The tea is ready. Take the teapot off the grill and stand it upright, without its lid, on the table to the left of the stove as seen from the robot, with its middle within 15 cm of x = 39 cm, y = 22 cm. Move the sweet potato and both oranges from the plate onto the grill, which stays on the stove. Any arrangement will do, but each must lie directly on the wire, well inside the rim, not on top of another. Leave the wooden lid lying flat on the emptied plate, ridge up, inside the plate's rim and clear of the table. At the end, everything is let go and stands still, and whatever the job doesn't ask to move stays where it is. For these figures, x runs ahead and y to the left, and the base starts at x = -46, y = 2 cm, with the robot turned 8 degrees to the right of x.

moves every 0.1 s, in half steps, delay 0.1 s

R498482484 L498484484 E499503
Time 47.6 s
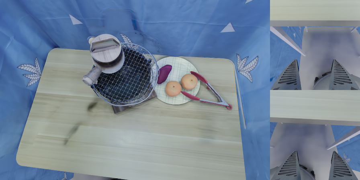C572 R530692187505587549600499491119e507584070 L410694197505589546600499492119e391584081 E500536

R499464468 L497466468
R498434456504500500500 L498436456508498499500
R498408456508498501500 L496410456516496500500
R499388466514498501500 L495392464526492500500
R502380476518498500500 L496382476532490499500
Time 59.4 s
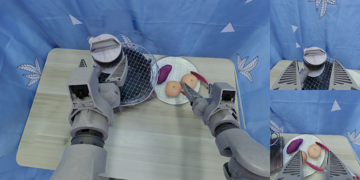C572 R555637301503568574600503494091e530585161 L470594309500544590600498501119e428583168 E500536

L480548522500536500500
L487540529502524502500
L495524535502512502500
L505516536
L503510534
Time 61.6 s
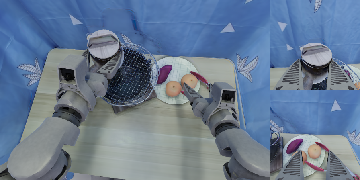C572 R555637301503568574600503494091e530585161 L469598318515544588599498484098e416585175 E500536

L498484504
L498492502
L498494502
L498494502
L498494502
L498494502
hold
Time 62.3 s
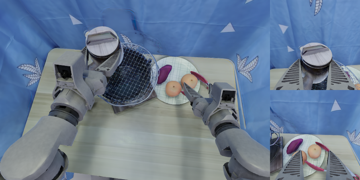C572 R555637301503568574600503494091e530585161 L469596319515544589599498484098e416585176 E500536

hold
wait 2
L479498486500502500490
L457498472500504500490
L435504450498506500490
L428504437498508500490
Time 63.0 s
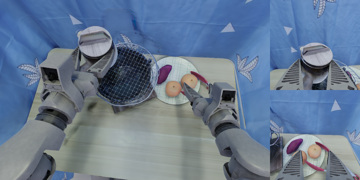C572 R555637301503568574600503494091e531585161 L460594315517543589598498482098e410582169 E500536

L419502431498508500490
L421502429498510500490
L421502429498510500490
L425504429498508498490
L425504429498508498490
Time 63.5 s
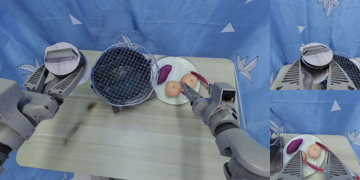C572 R555637301503568574600503494091e531585161 L437593300521543588597499477098e395569146 E500536

L425504429498508498490
L423508431498508498490
L423514431498508498490
L423538433496508498490
L426554437496508498490
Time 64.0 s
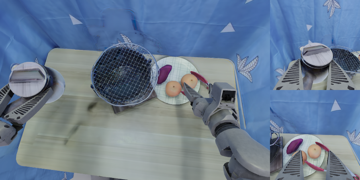C572 R555637301503568574600503494091e531585161 L417594284528543586595500470098e392551126 E500536

L437574448498506498490
L448588459498506498490
L463602471
L476606482500504500490
L491604493
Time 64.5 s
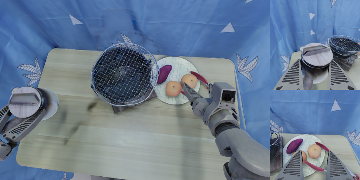C572 R555637301503568574600503494091e531585161 L406617275532544584594499465097e392547123 E500536

L494604501500504500490
L500598502
L498592504502504500490
L498568504
L498546504
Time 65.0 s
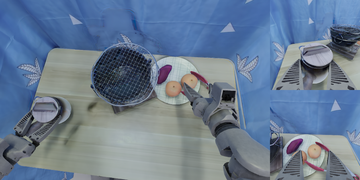C572 R555637301503568574600503494091e531585161 L405641275534544583593499463097e391556131 E500536

L500532502
L500530500
L500520502
L500512500
hold
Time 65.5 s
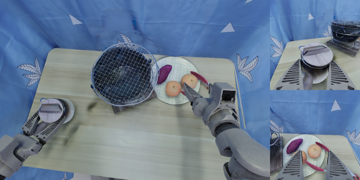C572 R555637301503568574600503494091e531585161 L405646276534543584593499463097e391560134 E500536

hold
L500502498498502498523
L500502498498502498523
L498502498500500498522
L496502498500498500505
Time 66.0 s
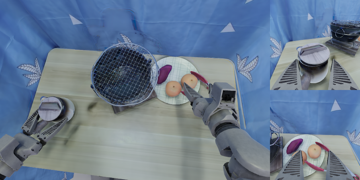C572 R555637301503568574600503494091e531585161 L405647275535544583592499462118e391560135 E500536

hold
hold
hold
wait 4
R498508502500506502500 L492488483
R496516504499514506500 L486476463
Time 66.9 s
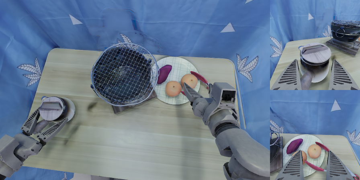C572 R556638301504568573600503492091e527584162 L405646274534543583593499463118e391558133 E500536

R491528509499524510500 L478460442500498500500
R489534513499532514500 L473450432500496498500
R484542518500536516500 L467442427500488498500
R486544521498538518500 L463436425500480500500
R491550531499530514500 L459432428500472500500
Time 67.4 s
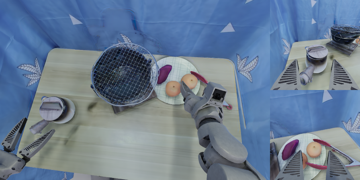C572 R554648303515570569593514466091e514582168 L397633259527543586596498470118e396545121 E500536

R498552542501524510500e482494548 L455430430498468500500
R506544540501514506500e517506535 L462444443498474500500
R509530535 L472462456498480500500
R513522529 L486480477500490500500
R508518525 L497494490e482478498
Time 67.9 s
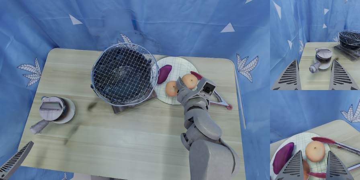C572 R555658311519571567588518456091e510582177 L388621248510544589599499490118e406531110 E500536

R506510518e529510507 Le470484501
R501504512e530510499
R507500505500498498460
R502498504500500498460
R496498502500500500460
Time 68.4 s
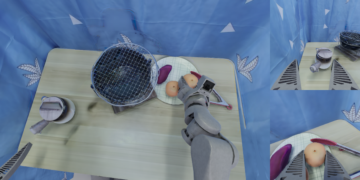C572 R556660313520571567588517456066e514583178 L388621247510544589599499490118e404528109 E500536

R494500503500500500460
R494498503500500502460
R496498502500500502460
R493480495
R493460489
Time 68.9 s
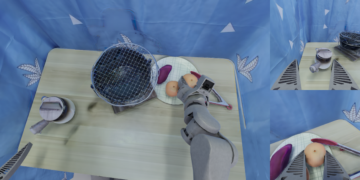C572 R555658314519571567588518456066e514583178 L389621248510543590599499489118e403528110 E500536

R490456483
R488462479e504502476 Le486492501
R491480485e510504481 Le486492501
R503496490
R501504494
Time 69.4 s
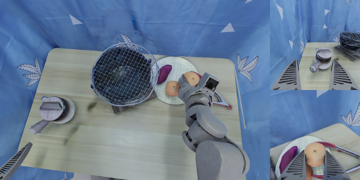C572 R554650311519571568588518456066e514583176 L389621248510543590599499489118e402528110 E500536

R499504494
R499504494
R499504494
R500502496
hold
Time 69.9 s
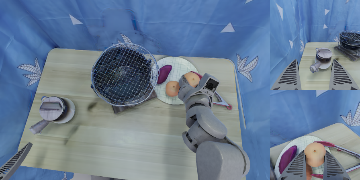C572 R554650311519571567588518456066e515583175 L388621248510543590599499489118e402528110 E500536

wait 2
R500476500504494498490
R498452500508490495490
R498420500513484493490
R498398500515480493490
R492384501517474490490
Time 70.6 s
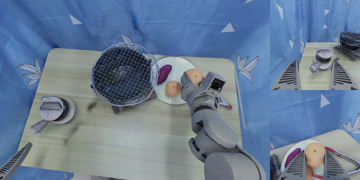C572 R553636311514565575593518467066e520584170 L388621248510543590599499489118e402528110 E500536

R486378499517472490490
R466388499515470491490
R444396501515468491490
R414422502511468493490e555502491
R392444504507468493490e546502500
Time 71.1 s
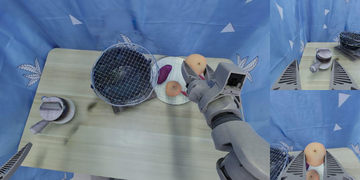C572 R539609311496554584599514495066e531585165 L388621248510543590599499489118e402527110 E500536

R388470505503472494490
R387480511504474496490
R385490511502476498490
R389496513500478496490
R389500515500480496490
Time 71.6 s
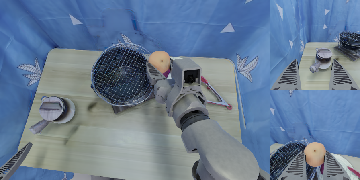C572 R507606311477554581597512520066e536586169 L388621248510543590599499489118e402527110 E500536

R391498516502480496490
R393498516502480496490e503502548
R395496518502480496490e501500554
R409502517502482498490
R423506517502486498490
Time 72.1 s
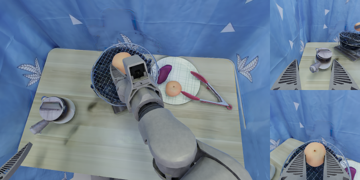C572 R478608312464555575592510537066e535586177 L389621248510543590599499489118e402527110 E500536

R449524515502490500490
R471536515
R495538513
R501530508e520500500
R507520505e518500502
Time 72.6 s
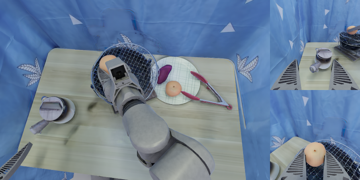C572 R469616313460555574590510542066e536586179 L389621248510543590599499489118e402527110 E500536

R507512505
R505500508502500500524
R503498506500500500524
R501498506500500500522
R501498506
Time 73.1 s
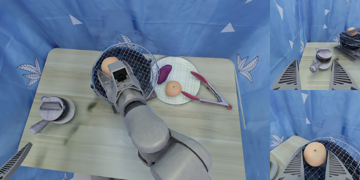C572 R470618313460555573590509542087e538586179 L389621248510543590599499489118e402527110 E500536

R501496506
R501496506
R500496504
hold
hold
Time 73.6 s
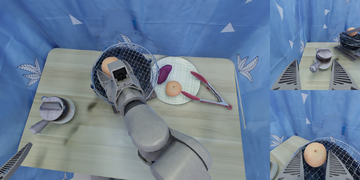C572 R470617314460555573590509542088e539586178 L389621248510543590599499489118e402527110 E500536

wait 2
R509480487504500502500
R515458472506500501500
R534452457508500503500
R551454447506500503500
R580480452502496502500
R599502461
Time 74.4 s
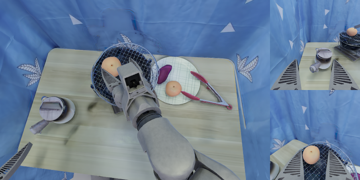C572 R482605307459548577590509542088e548584169 L389621248510543590599499489118e402527110 E500536

R617516467500496496500
R619520465500494496500
R621522462498494496500
R621524462496494496500
R621534462496492496500
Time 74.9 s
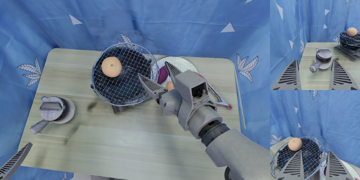C572 R514605302457548577589506545088e568576158 L389621248510543590599499489118e402527110 E500536

R621538464496492496500
R613562465497486492500
R608582470499478488500
R586610476500470482500
R567624484502464480500
